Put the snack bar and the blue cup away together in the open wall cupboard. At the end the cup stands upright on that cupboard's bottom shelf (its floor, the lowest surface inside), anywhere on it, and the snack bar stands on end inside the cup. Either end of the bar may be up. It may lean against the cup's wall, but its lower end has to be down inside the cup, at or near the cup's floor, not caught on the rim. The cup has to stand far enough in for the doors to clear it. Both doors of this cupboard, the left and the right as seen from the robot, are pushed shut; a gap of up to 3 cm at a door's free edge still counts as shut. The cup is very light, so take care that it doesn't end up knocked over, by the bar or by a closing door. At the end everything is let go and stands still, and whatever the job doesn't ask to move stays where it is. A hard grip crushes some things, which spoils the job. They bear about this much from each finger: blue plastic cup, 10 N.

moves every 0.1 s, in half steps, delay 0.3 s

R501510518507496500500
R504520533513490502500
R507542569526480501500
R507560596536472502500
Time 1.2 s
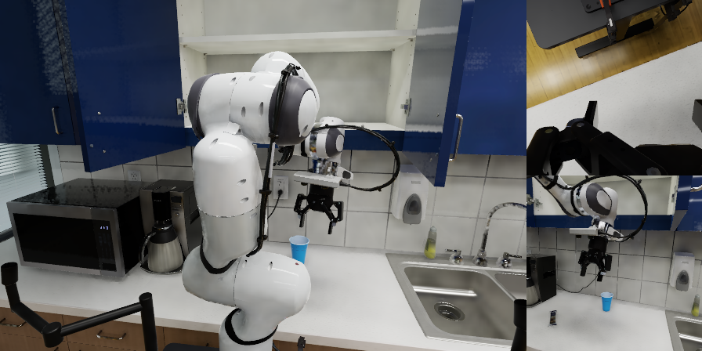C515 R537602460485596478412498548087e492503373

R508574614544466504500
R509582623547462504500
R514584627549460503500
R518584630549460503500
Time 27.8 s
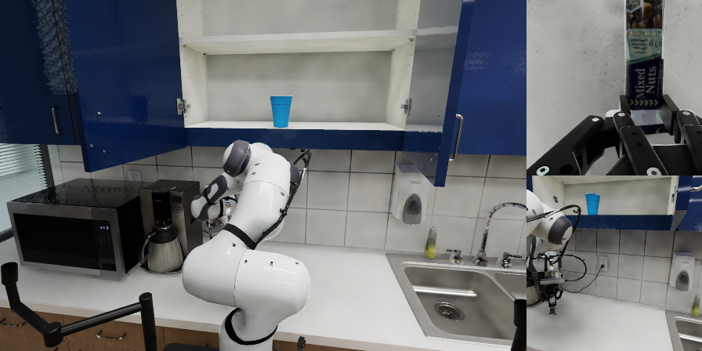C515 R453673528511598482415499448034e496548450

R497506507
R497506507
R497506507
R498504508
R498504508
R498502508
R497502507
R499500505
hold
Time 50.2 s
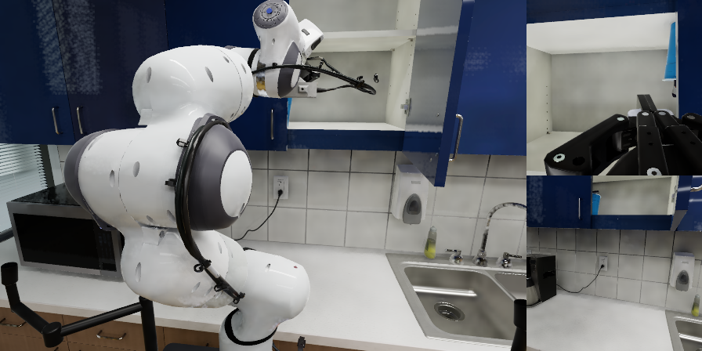C515 R527490485529534589405501531000e468521331

R501494502
R501494502
R501496502
hold
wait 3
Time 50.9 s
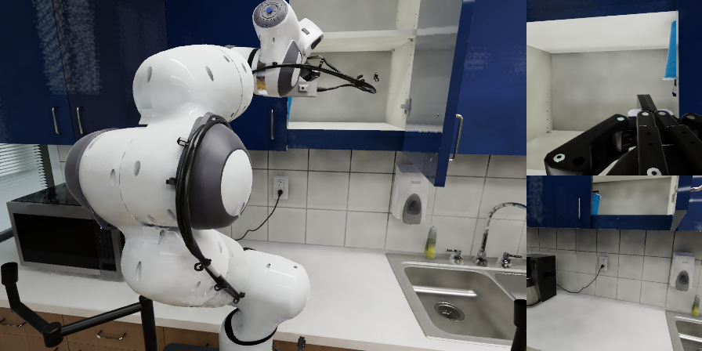C515 R527490486530534589405501531000e468521331

hold
hold
R516500465500504500500
R536500432500510500500
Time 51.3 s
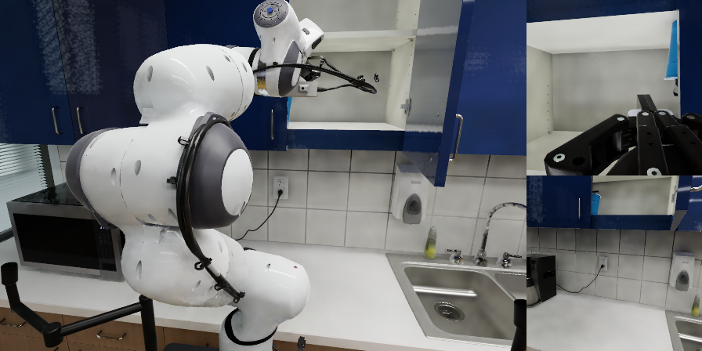C515 R527490486530534589405500531000e468521331

R561500381498518501500
R577504341498524501500
R584508315500528500500
R584514306499528498500
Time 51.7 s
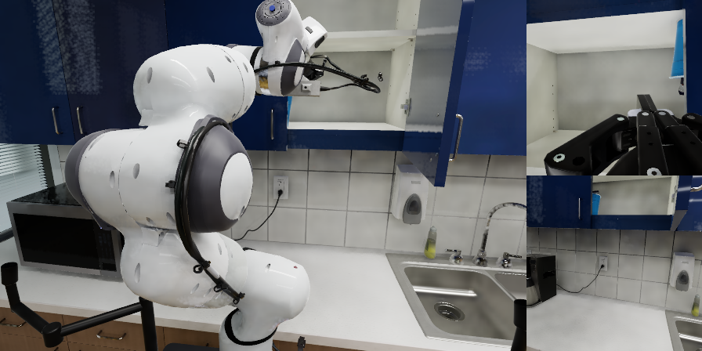C515 R531489482532534589406500534000e467522330

R580522309498526497500
R580524311498526497500
R580526316497524495500
R580524320497524495500
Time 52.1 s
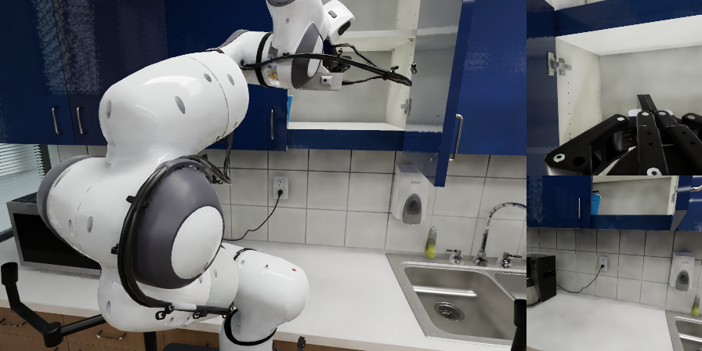C515 R546486457543534583412498547000e461530323

R581524325497524495500
R580522327495524496500
R589518334495524496500
R596512339495526496500
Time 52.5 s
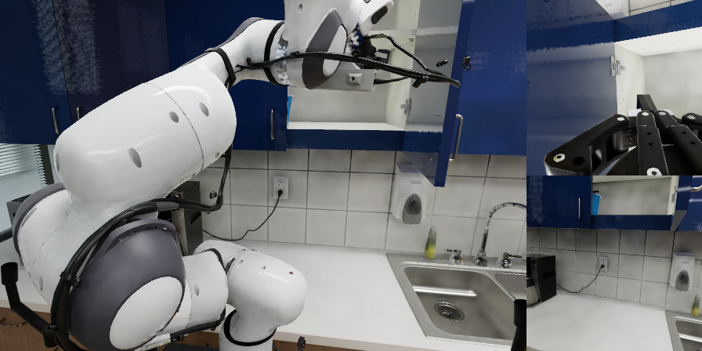C515 R560487429555534576420497560000e454540319

R610508365493506497500
R620506390492488495500
R637502421493470497500
R650496451495460496500
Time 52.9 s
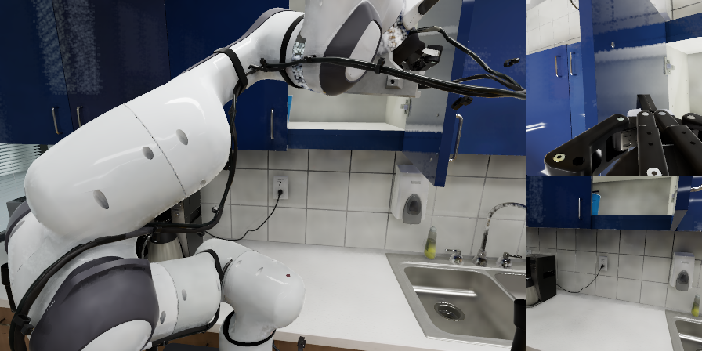C515 R575489403566533568429496570000e451543318

R654490488495452496500
R654484514495448496500
R619480561496454493500
R584476599496464493500
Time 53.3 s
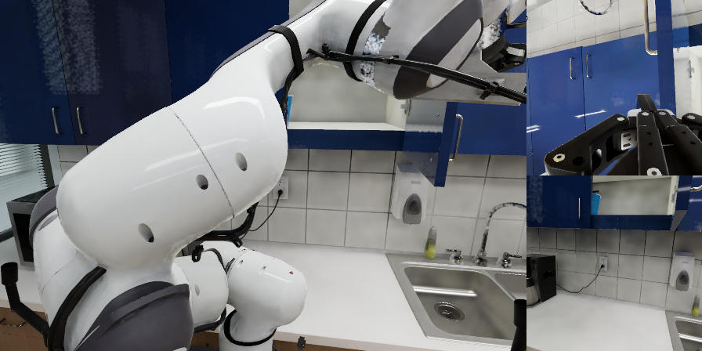C515 R595492387559534573423496564000e463541314

R545476627497472495500
R519480636497478495500
R494482614497484495500
R478486591499488494500
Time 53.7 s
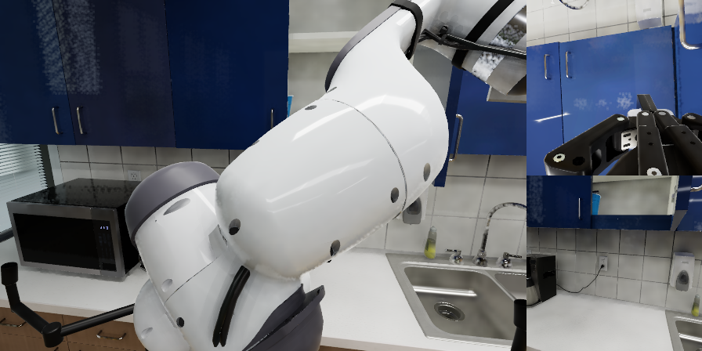C515 R614492394543534583412497547000e489537311

R455488558501492495500
R437488538504494495500
R422492526507496496500
R414498520506496499500
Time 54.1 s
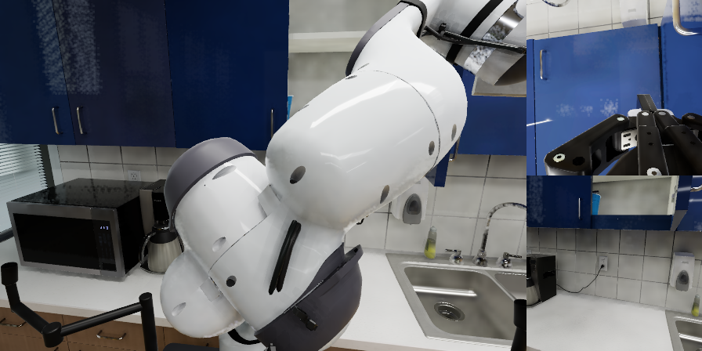C515 R614491411537537585409498541000e496532315

R395500524506496499500
R384502528506496499500
R366504542508492498500
R352506553509490499500
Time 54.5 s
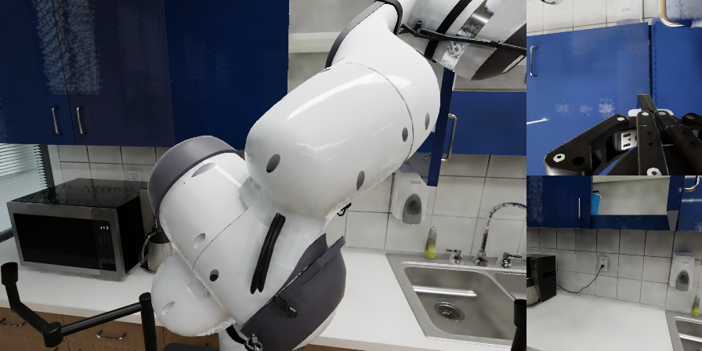C515 R606489414537537585408500540000e492532315

R335508572509486499500
R323508586507484500500
R319510603507484500500
R323510612507486500500
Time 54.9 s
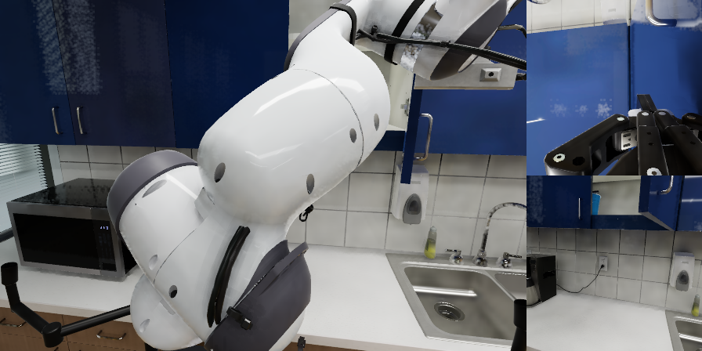C515 R591488419536537586408500539000e483534313

R334512624507486500500
R346514631506488499500
R360514639504488500500
R371514646505488501500
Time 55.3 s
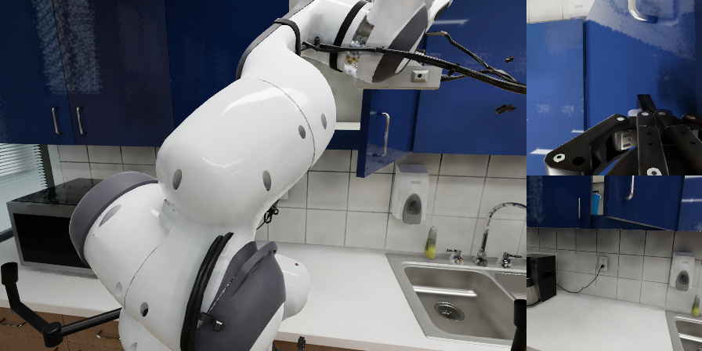C515 R567488433530536588405500532000e477537312

R385510661504488502500
R397508673504488502500
R410506683504486502500
R421506690504486502500e544412588
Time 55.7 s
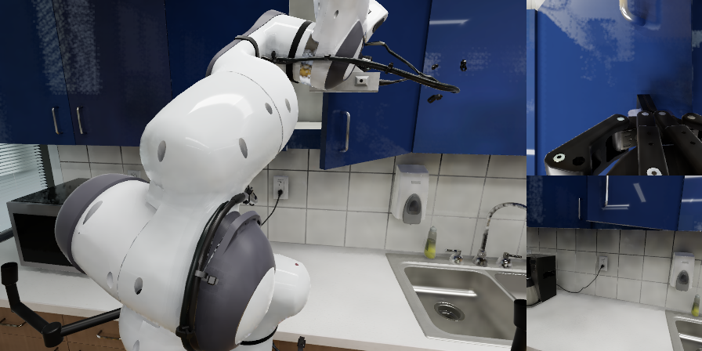C515 R547488453526535590404501528000e475534315

R438504687502486503500
R451498684502486503500
R466492668502488503500
R477488654504488502500
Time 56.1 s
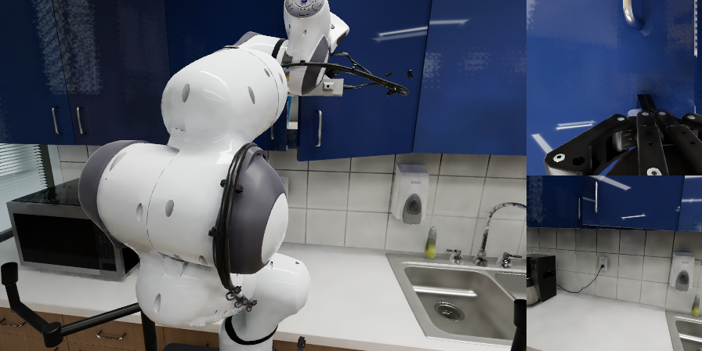C515 R534490477522535591403501523000e478524324

R487486632504490502500
R490486614504490502500
R495484592504492502500
R498484578505494501500
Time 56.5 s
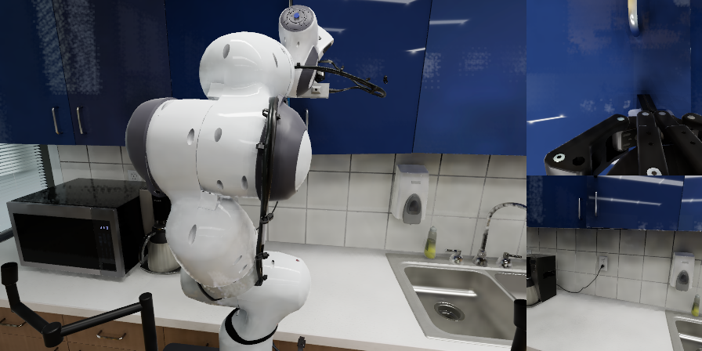C515 R530491501517536592402501518000e485513339

R498484550505496501500
R497484530505496501500
R491486477505496501540
R485486432505496501540
